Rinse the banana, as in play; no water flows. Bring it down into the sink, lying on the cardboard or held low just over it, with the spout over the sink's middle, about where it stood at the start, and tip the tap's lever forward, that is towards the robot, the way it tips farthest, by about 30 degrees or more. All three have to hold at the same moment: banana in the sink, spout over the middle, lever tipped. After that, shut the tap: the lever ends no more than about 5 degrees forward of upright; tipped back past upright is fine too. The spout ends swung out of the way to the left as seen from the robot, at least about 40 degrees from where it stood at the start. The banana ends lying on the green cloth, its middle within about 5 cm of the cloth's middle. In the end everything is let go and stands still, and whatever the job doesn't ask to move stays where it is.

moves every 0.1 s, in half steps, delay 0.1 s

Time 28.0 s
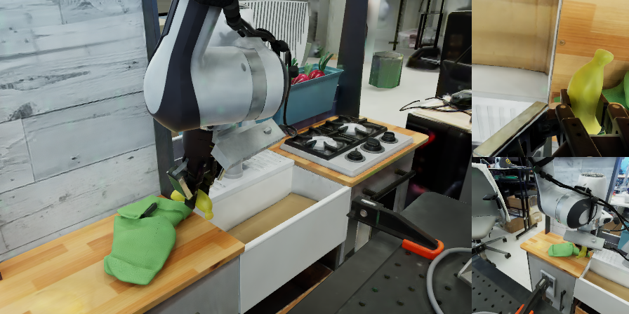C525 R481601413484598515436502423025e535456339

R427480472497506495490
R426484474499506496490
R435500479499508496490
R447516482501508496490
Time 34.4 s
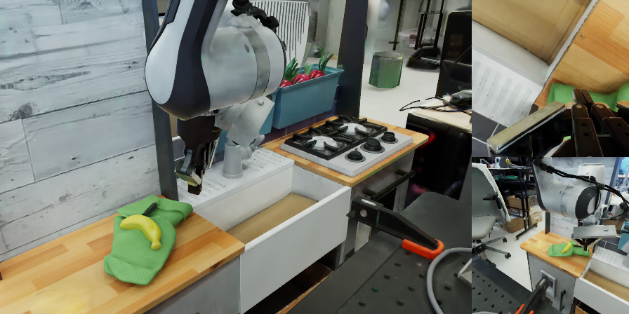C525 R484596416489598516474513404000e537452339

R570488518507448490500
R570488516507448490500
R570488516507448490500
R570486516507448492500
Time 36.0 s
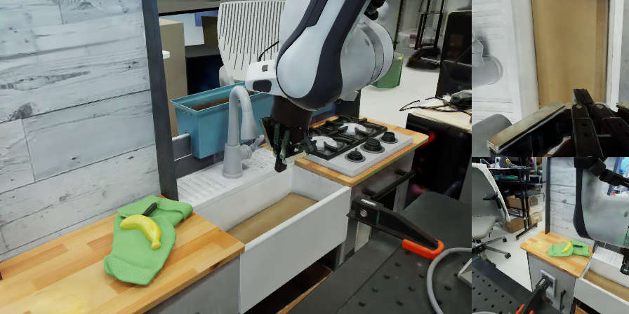C525 R523595437491597524564524427000e566453351

R518506587512490508500
R512508593512494510500
R498510593511498512500
R486510592513498514500
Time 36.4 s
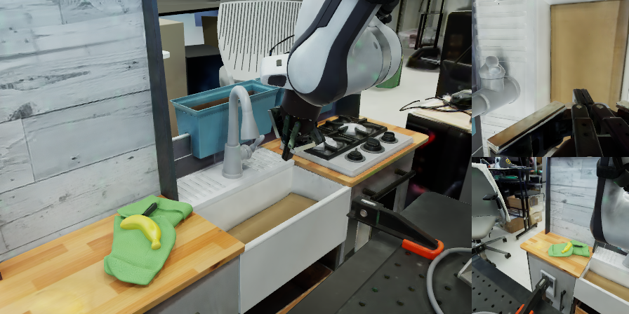C525 R527594449487595529567530432000e571459353

R465512584513498514500
R448512578514498517500
R439512572512498516500
R436510569512500516500
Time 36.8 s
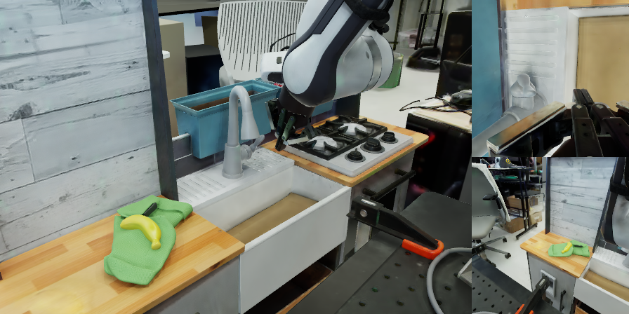C525 R523594461481592535565539435000e573469355

R444506563509500513500
R452502557506500508500
R456498552
R455494547
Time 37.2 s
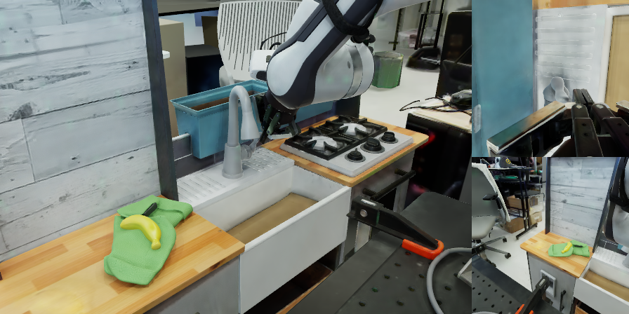C525 R516594469475588540562546437000e571478355

R457494540
R463496533
R473502521
R482506511
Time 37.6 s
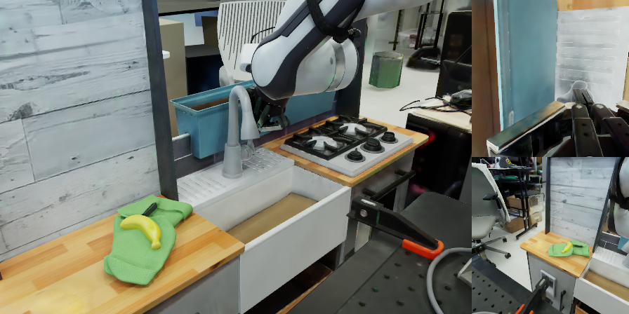C525 R511592475475588541562547437000e568484354

R501494484494498498500
R516480461492498498500
R528466439491498495500
R541452424489498495500
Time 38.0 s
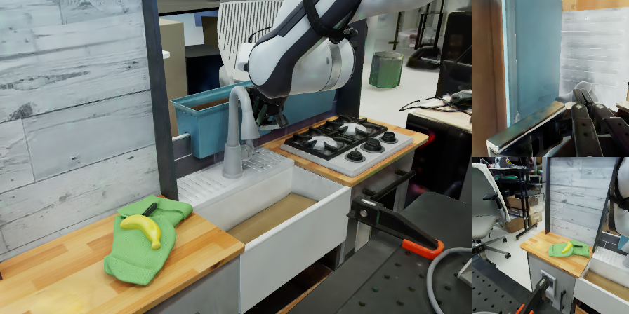C525 R511591475475588541562547438000e568484354

R551444411488500492500
R560442403488502492500
R563442398488502490500
R565444392488502490500
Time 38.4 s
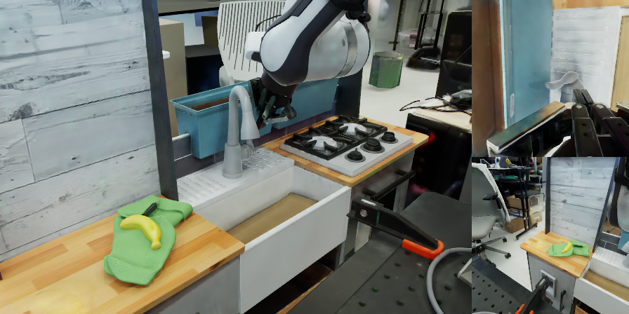C525 R515585469475589539564545437000e572471355

R551458411490502493500
R539470430492504493500
R527482450493504496500
R518488461495504496500
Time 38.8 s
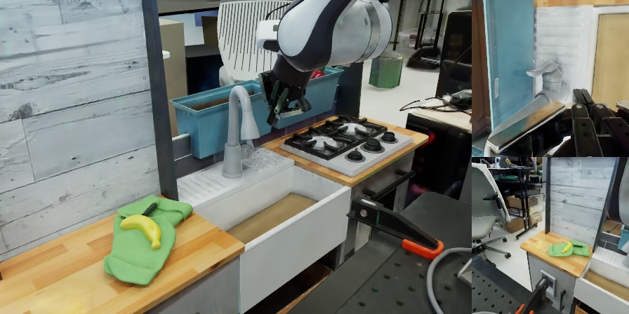C525 R520580461477591536565542436000e576459353

R513492470
R514492475
R511494478
R507496483
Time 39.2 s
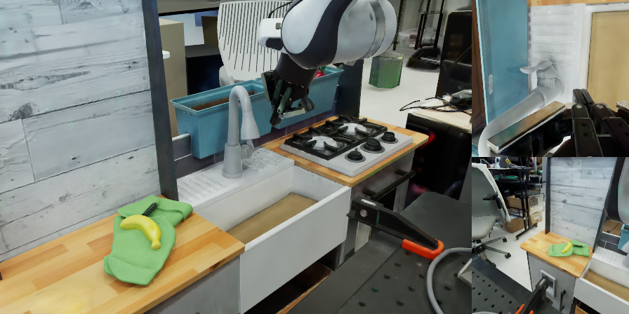C525 R521579458478591535564541435000e576456353

R501498488
R497502495
R496502501
R495504503
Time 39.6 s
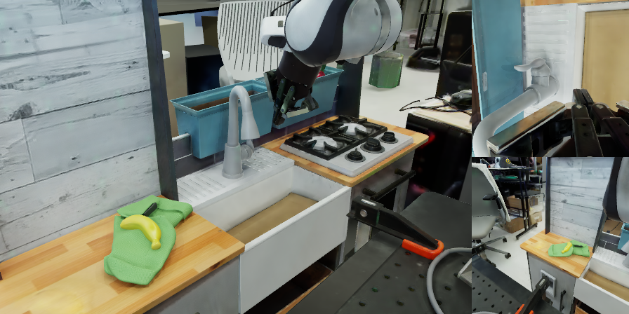C525 R522578456479592534564539434000e576453352

R496504505
R498502506
R498502506
R498502506
R498502506
R498502506
R498502506
R479496487
R460492472
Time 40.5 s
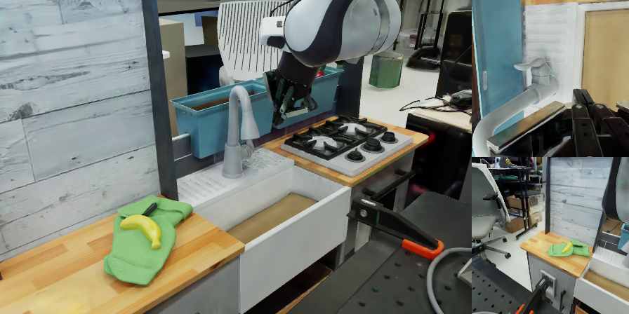C525 R522578456479592534564539434000e575453352

R445490455
R440490443
R445488440
R450488444
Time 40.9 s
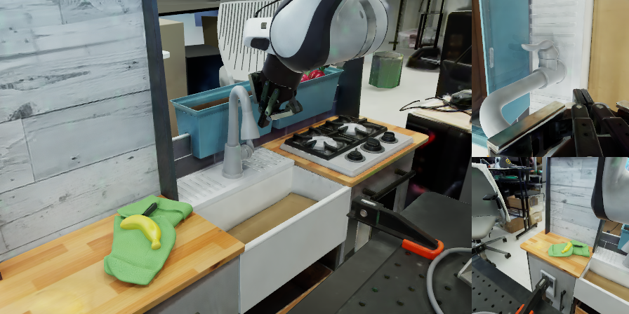C525 R513578452478591535564541435000e571452351

R452488450
R450490456
R446490463
R444492471
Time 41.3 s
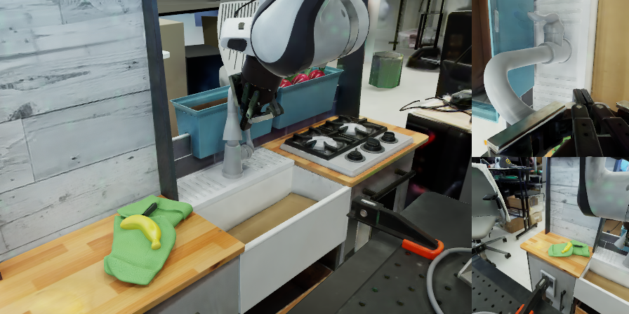C525 R504577447478591535564541435000e564450349

R441494481
R442494491
R450496500
R458500507
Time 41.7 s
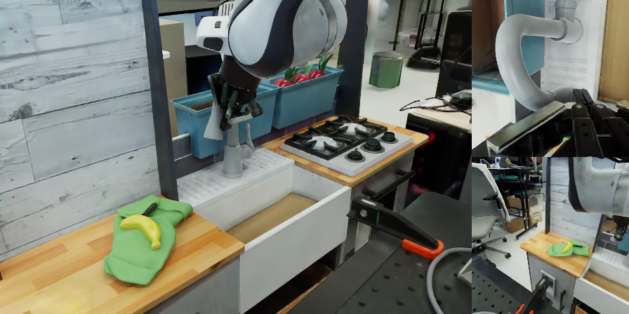C525 R494576444477591535564541435000e559449348

R500496492
R536492477
R566482461495500496540
R580468446493500496540
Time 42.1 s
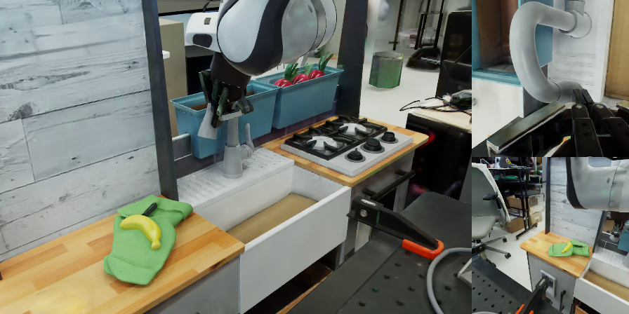C525 R492575444477591536564541435002e557449347

R586450436493498496540
R582440426491494495540
R576434420489492495540
R571432415488490497540
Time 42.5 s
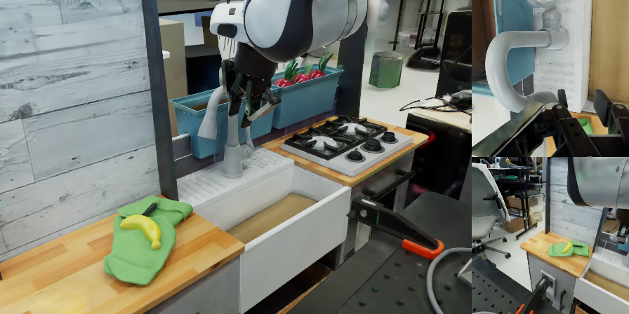C525 R503570440479592534562539432036e563441345

R552450428491490495540
R536468442491490495535
R518484453493492494525
R505494462493492494516
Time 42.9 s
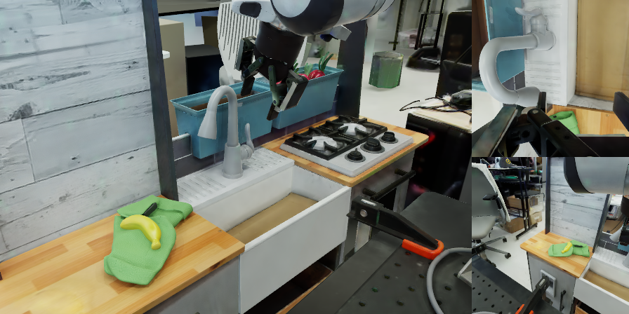C525 R511563435479592532562538432073e569432342

R503496470495492494507
R501496475495492494500
R504494480497494497500
R505494489497496497500
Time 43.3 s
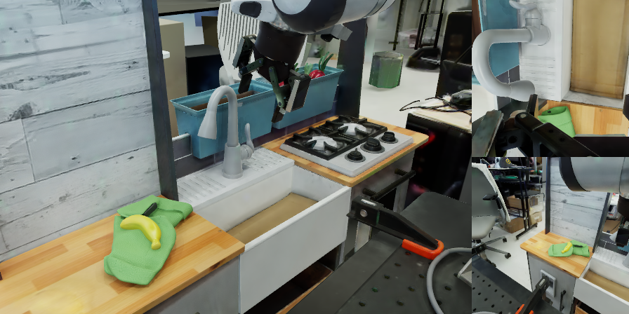C525 R510563432479593530564536433084e569431341

R507496496
R506498500
hold
hold
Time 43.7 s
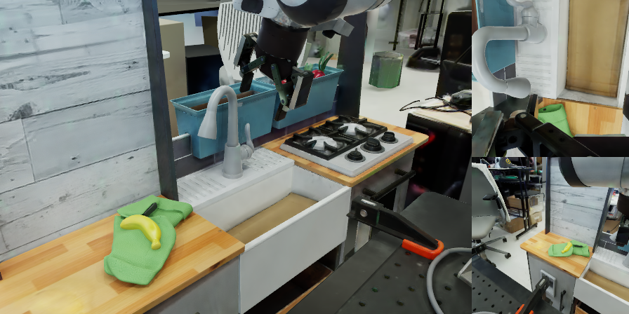C525 R511562430480594529566535433084e570429340

R496502501
R495502503
R497502503
R499502504
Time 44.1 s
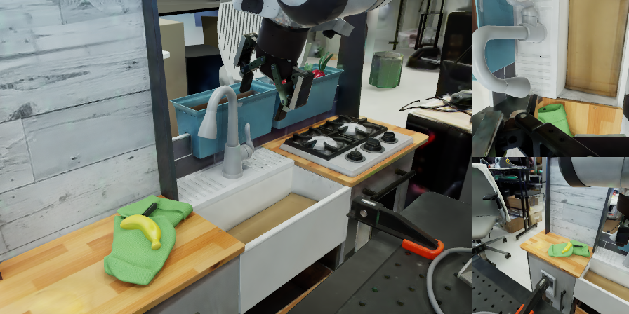C525 R511562430480594529566535433084e571429340

R499502504
R499502504
R499502504
R499502504
R499502504
R499502504
R499502504
R499502504
R499502504
R499502504
R499502504
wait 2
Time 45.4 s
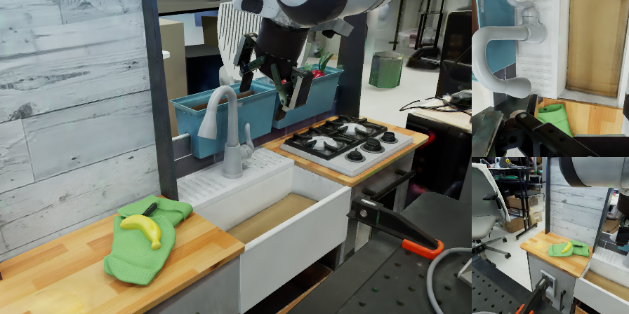C525 R511562431480594529566535433084e571429340

done
